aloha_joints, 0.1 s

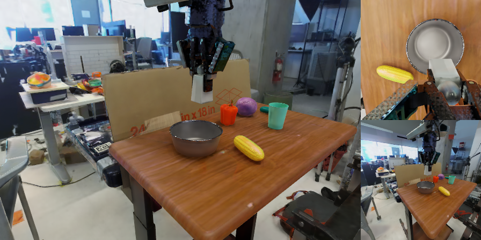R joints 9 18 3 -114 -2 133 100, 596 127 148, 1 1 -100, 100 6 1, 31. Camera 243 430 242, 77 -53 -35, -57 -82 -1
[0.157, 0.320, 0.055, -1.982, -0.026, 2.316, 1.738, 0.35]

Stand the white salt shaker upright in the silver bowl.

[0.191, 0.402, 0.055, -1.962, -0.041, 2.357, 1.793, 0.00]
